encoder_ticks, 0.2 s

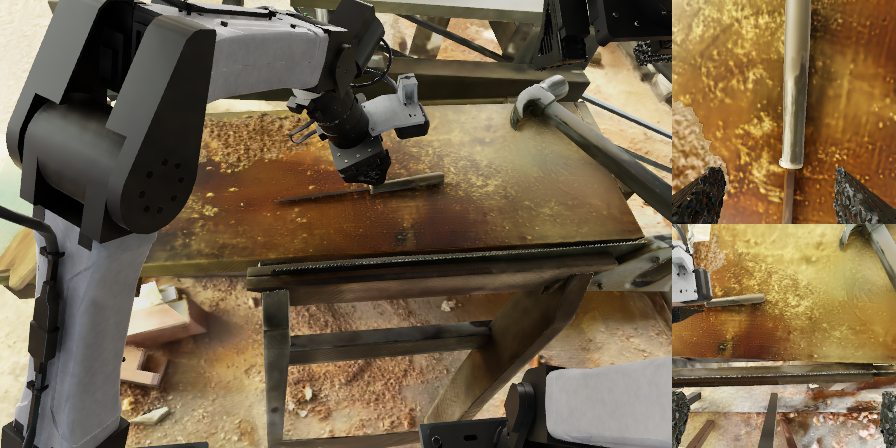R joints -13 77 99 -85 -6 -13, 272 -261 321, 47 1 -88, 2 -100 0, 94. L joints -34 126 97 -39 17 44, 388 -103 58, 12 -43 -89, -99 -15 -6, 56. Camera -68 3 569, 57 -7 -82, -8 -100 3
1898,2919,3174,1082,1978,1903,94,1656,3480,3149,1599,2238,2554,56

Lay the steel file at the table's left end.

1898,2919,3174,1082,1978,1903,94,1652,3491,3165,1580,2257,2561,55
